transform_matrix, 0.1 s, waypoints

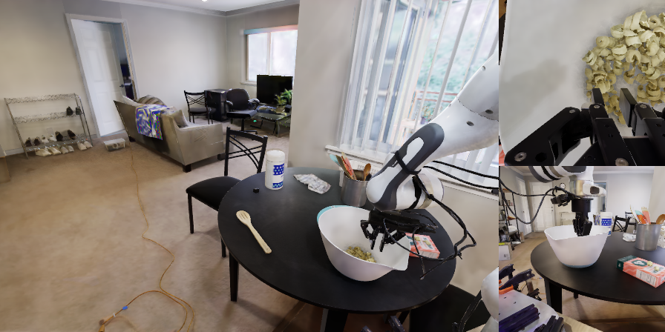R 390 -85 117, -1 0 -100, 63 78 -1, 22. Camera -98 523 706, 87 -26 -41, -29 -96 1
matrix: -0.780 0.625 -0.014 0.390 0.625 0.780 0.002 -0.085 0.012 -0.007 -1.000 0.117; gripper: 0.022

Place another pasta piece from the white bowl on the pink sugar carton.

matrix: -0.917 0.399 -0.008 0.391 0.399 0.917 -0.003 -0.085 0.006 -0.006 -1.000 0.073; gripper: 0.023
